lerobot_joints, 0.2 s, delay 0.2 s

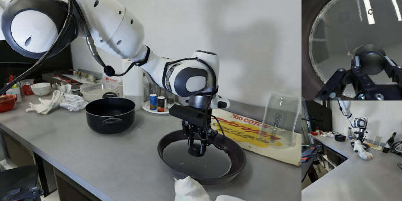R joints -5 50 8 -76 -9 126 -16, 738 15 67, -2 0 -100, -36 93 0, 46. Camera 329 -525 499, 36 86 -35, 92 -39 0
{"j1.pos": -5.0, "j2.pos": 49.8, "j3.pos": 8.4, "j4.pos": -76.2, "j5.pos": -8.6, "j6.pos": 125.6, "j7.pos": -15.6, "grip.pos": 52}

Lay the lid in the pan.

{"j1.pos": -5.0, "j2.pos": 52.9, "j3.pos": 8.4, "j4.pos": -72.4, "j5.pos": -8.7, "j6.pos": 125.6, "j7.pos": -17.7, "grip.pos": 7}
